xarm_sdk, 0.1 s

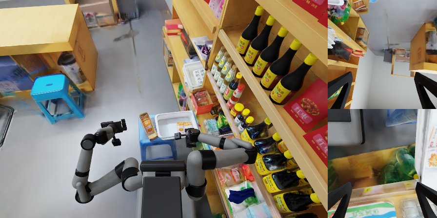R 309 -175 148, 3 0 -100, 100 2 3, 89. L 320 284 401, 78 1 -63, -10 99 -12, 89. Camera -197 -15 1306, 56 2 -83, 0 -100 -2
right.set_servo_cartesian([309.1, -174.6, 148.0, 178.3, 0.3, 91.2])
right.set_gripper_position(842)
left.set_servo_cartesian([320.3, 284.0, 401.4, -169.6, 50.1, -166.0])
left.set_gripper_position(844)

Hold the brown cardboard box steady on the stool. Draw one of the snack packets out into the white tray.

right.set_gripper_position(848)
left.set_servo_cartesian([345.4, 288.4, 401.6, -166.9, 49.0, -162.5])
